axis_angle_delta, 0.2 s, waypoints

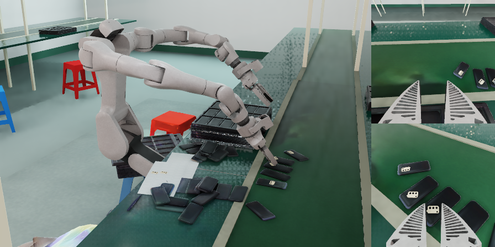R 753 5 27, 48 33 -81, 57 -82 1, 35. L 675 336 193, 71 -4 -70, -6 -100 0, 60. Camera 953 -1671 799, -32 88 -34, 94 34 0

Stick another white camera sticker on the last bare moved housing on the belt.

right position: 0.2 0.2 0.3; rotation: 1.00 0.00 -0.02 0.4; gripper: 3.1
left position: 0.0 0.0 0.0; gripper: 6.0
